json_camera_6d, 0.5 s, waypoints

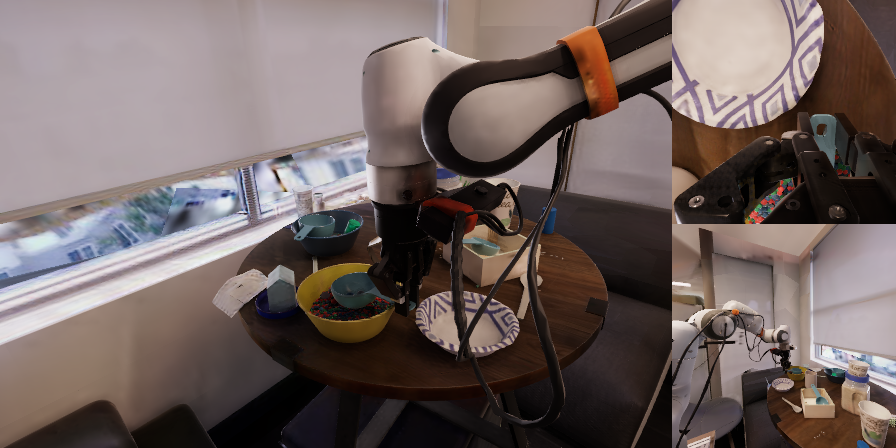R 105 116 536, 11 92 37, -70 34 -63, 21. Camera 400, -8 -92 -38
{"arm": {"position": [0.105, 0.116, 0.536], "rotation": [0.707, 0.189, -0.682, -0.699, 0.340, -0.630], "gripper": 0.021}}

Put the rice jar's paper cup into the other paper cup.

{"arm": {"position": [0.099, 0.121, 0.534], "rotation": [0.735, 0.201, -0.648, -0.673, 0.338, -0.658], "gripper": 0.052}}
